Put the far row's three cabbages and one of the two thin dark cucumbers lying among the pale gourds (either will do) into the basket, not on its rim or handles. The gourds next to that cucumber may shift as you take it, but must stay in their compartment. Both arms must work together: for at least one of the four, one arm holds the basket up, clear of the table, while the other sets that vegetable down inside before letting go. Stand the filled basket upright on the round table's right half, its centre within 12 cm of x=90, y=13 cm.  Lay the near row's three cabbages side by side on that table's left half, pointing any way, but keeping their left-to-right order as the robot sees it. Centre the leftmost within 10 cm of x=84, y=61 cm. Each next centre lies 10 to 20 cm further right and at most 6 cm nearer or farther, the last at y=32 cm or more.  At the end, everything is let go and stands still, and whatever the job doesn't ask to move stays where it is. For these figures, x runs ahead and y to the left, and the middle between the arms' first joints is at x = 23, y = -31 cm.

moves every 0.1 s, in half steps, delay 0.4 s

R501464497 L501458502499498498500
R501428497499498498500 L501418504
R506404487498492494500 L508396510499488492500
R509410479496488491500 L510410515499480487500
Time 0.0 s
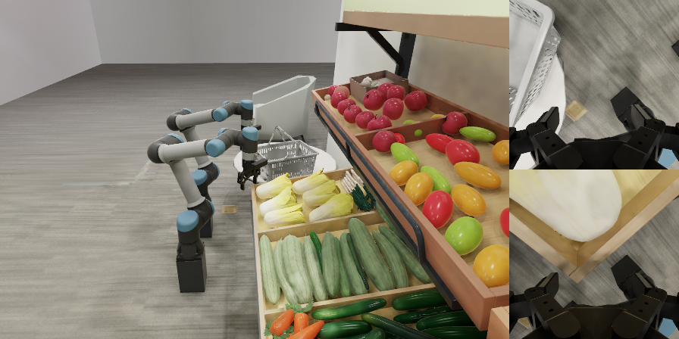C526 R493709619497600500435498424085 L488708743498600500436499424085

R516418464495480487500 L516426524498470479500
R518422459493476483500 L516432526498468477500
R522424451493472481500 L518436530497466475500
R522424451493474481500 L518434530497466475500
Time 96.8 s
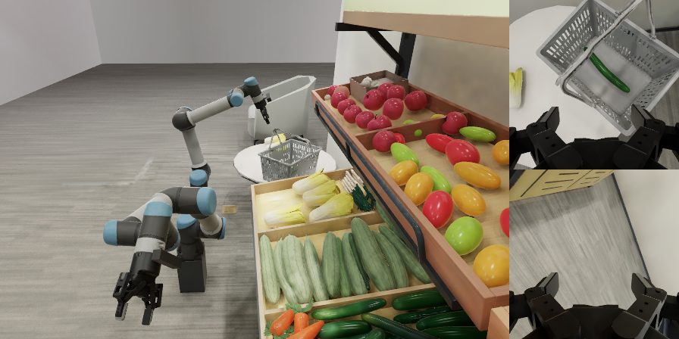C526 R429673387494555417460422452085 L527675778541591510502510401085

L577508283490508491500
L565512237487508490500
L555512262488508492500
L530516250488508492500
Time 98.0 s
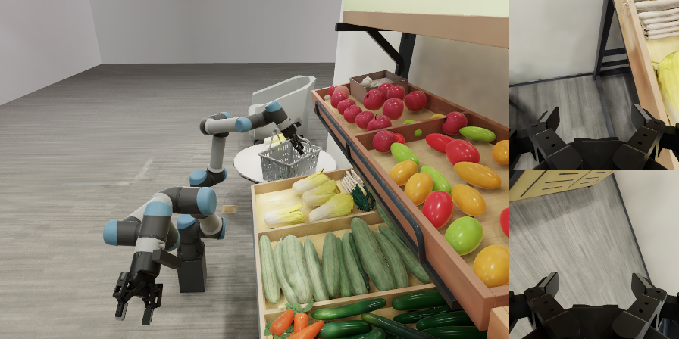C526 R429673387494555417460422452085 L564678649556581484486490402085

L394530311485508499500
L384530318486508501500
L344538275481510501500
L363532324486508501500
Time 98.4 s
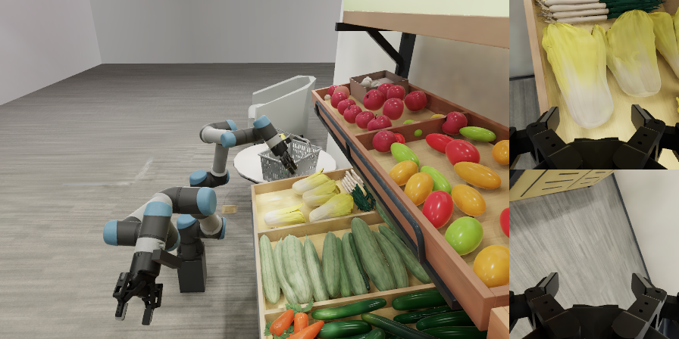C526 R429673387494555417460422452085 L548683602557577472480480404085

L391528373490506502500
L431520422494504502500
L469512465
L492508490
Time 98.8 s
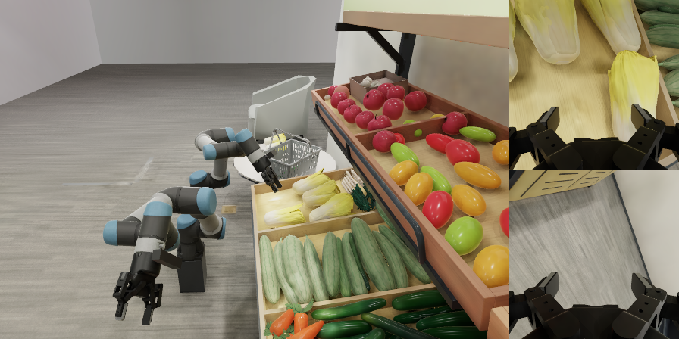C526 R429673387494555417460422452085 L526687569555574462475471408085

L499506498
L501506497
L501504497
L501504497
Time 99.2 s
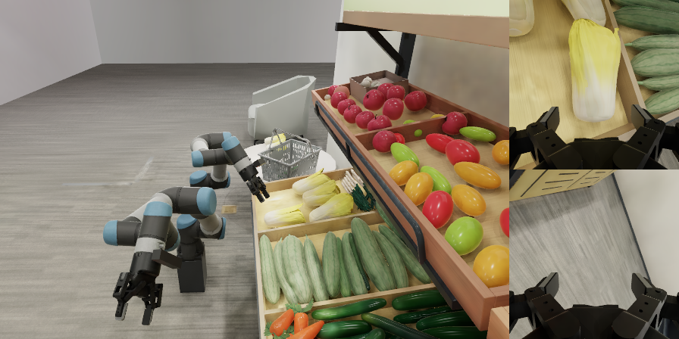C526 R429673387494555417460422452085 L514690556553573458473467409085

L499504498
L500504500
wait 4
L505506496
L509512495499502498500
L512518491
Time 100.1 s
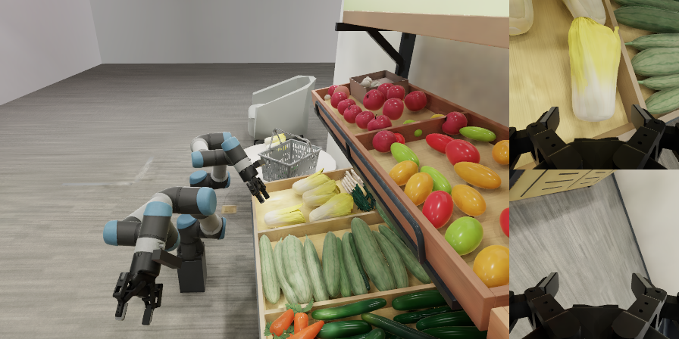C526 R429673387494555417460422452085 L514691555553573458473467409085

L514518492500504500500
L512514493
L514514492
L512516493499502498500
L516518492
L514518492500504500500
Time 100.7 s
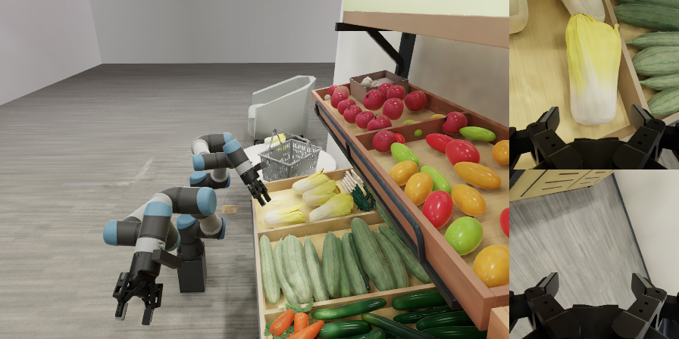C526 R429673387494555417460422452085 L515694554553573457472467410085

L512512493
L512512493
L512512493
L516516492
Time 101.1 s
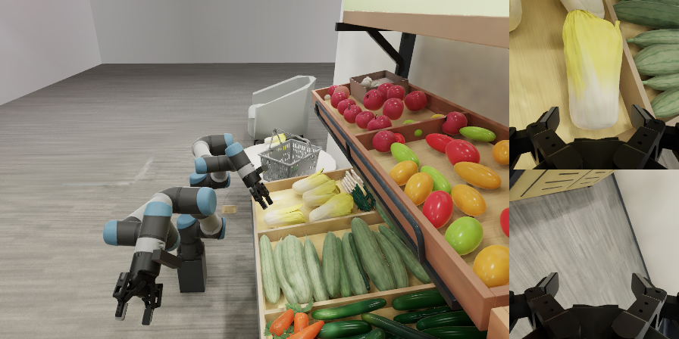C526 R429673387494555417460422452085 L517697552553573456470467410085

L512512493
L512512493
L512510493
L515514490
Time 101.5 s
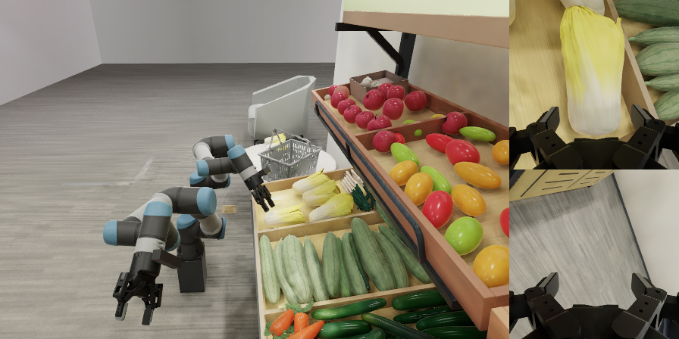C526 R429673387494555417460422452085 L519699551552573456469467411085

L515514490
L515514490
L514512492
L510508494
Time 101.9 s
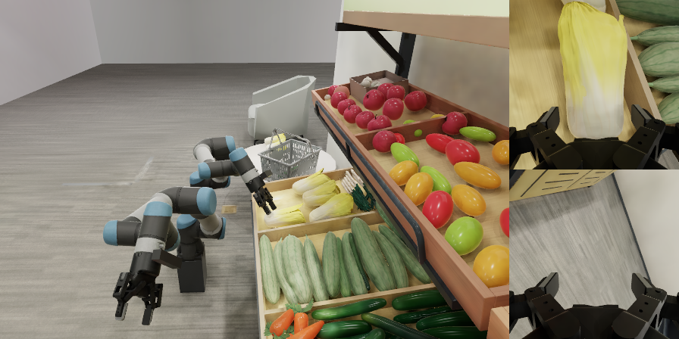C526 R429673387494555417460422452085 L521701550552573456469467411085

L509506495
L510506494
L512508493
L511508496
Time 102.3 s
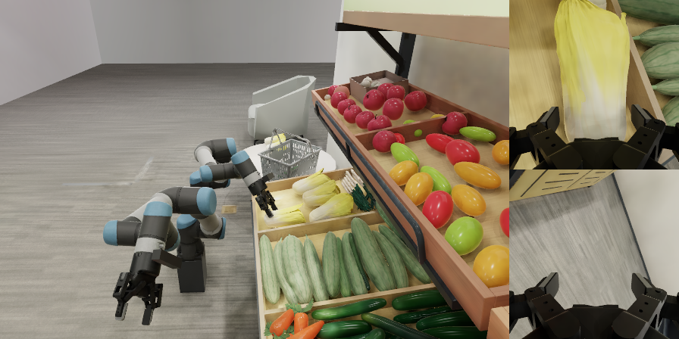C526 R429673387494555417460422452085 L523704548552573456469467411085

L507506497
L507504497
L509504496
L509504496
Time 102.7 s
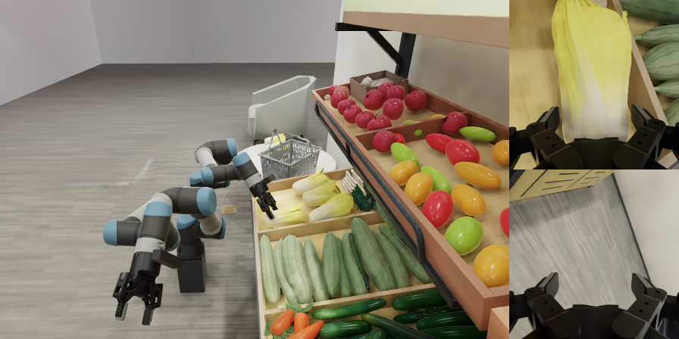C526 R429673387494555417460422452085 L525705547552573456469467411085

L509504496
L507504497
L507502497
L506502500
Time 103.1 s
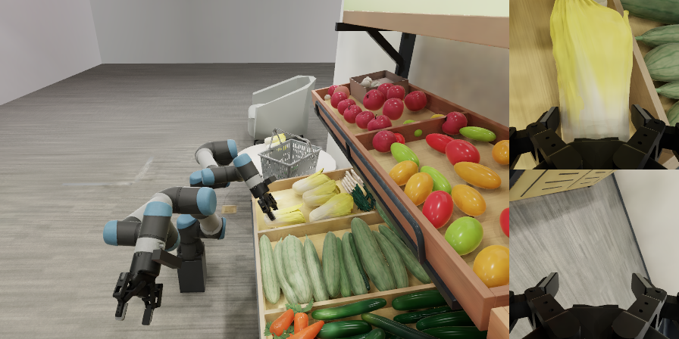C526 R429673387494555417460422452085 L526706546552573456469467411085

L507502497
L508504499
L507504497
L506502500
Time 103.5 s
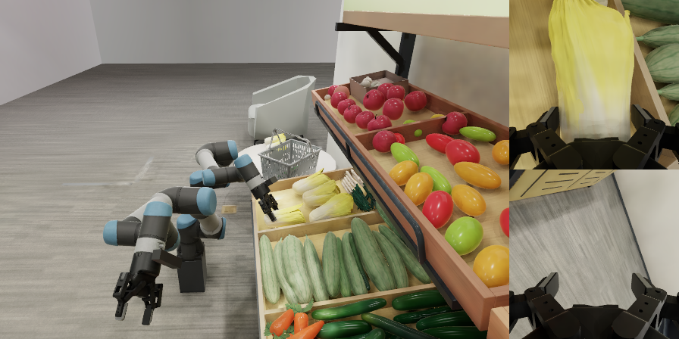C526 R429673387494555417460422452085 L526707546552573455469467411085

L506504498
L506504500
L506504498
L507502497
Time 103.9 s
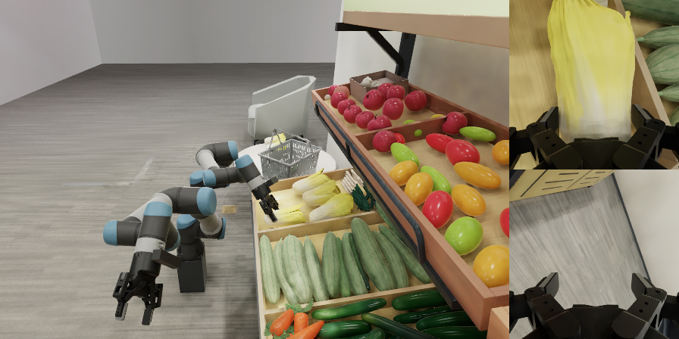C526 R429673387494555417460422452085 L527707545552573455469467411085

L507502497
L508502499
L504502500
hold
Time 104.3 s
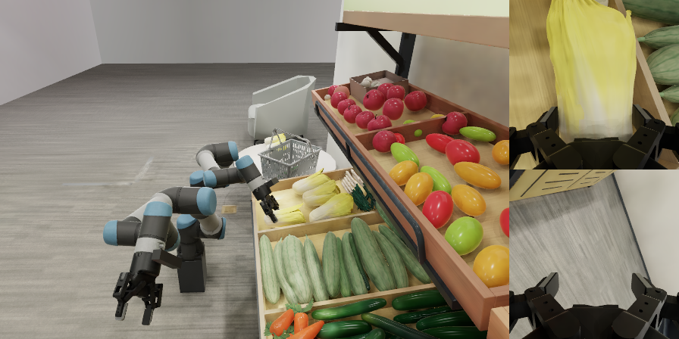C526 R429673387494555417460422452085 L528708545552573455469467411085

hold
hold
hold
L501500502499502498460
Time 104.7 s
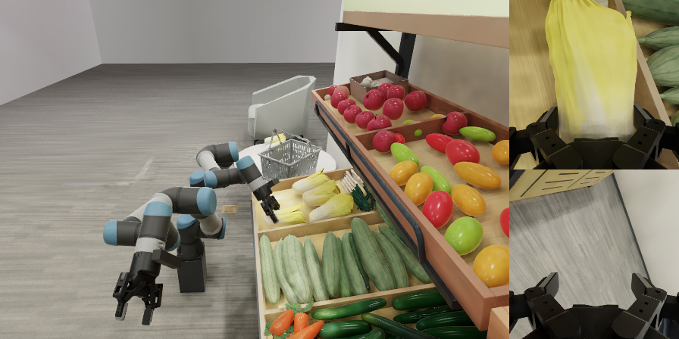C526 R429673387494555417460422452085 L528708545552573455469467411085

L499498503499502498460
L499496503500500500460
L498498501501500502460
L498498501500500500460
L498498501500500500460
L493452503
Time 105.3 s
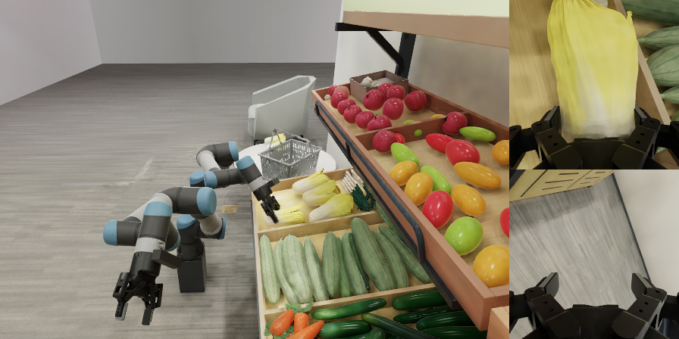C526 R429673387494555417460422452085 L529708545552572455468467411078

L486408503
L476386522499498498490
L473398541499496498490
L467412571500492500490
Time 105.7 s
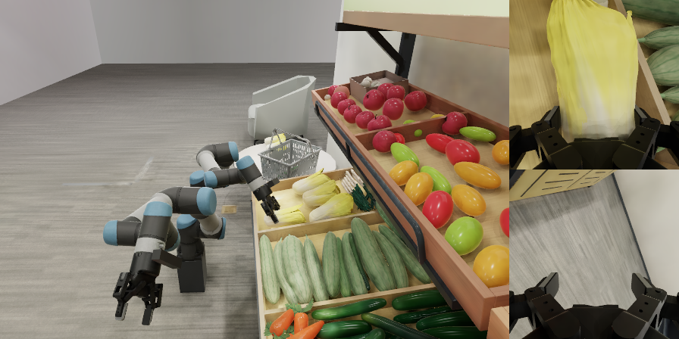C526 R429673387494555417460422452085 L528707545552573455469467411078

L465414587498492501490
L463420598498490501490
L461418599497490499490
L463418598499490498490
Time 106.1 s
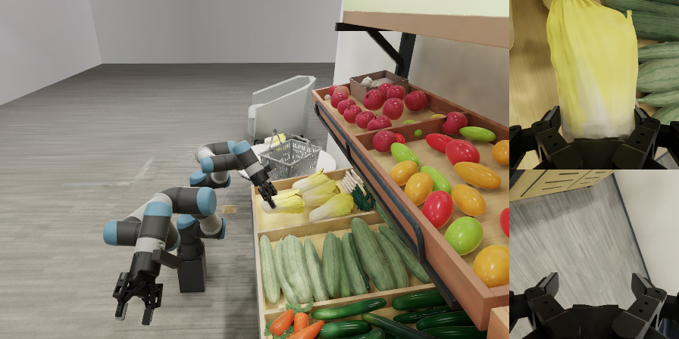C526 R429673387494555417460422452085 L525690550553573457471468410078

L462420601499492498490
L464420600500492500490
L462420601498490501490
L463420598498490501490
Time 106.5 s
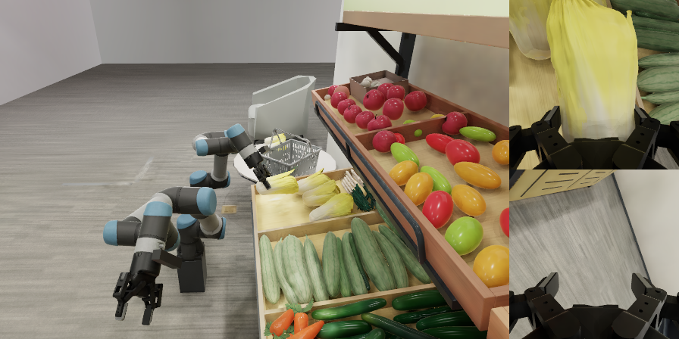C526 R429673387494555417460422452085 L519677567555573460476467408078

L461422599499490498490
L473448564499494498490
L486476529
L497498503
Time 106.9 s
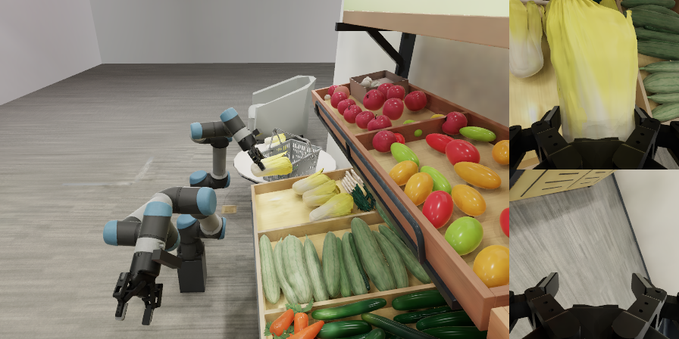C526 R429673387494555417460422452085 L513663584557573463482468407078

L498496501
L498496501
L498496501
hold
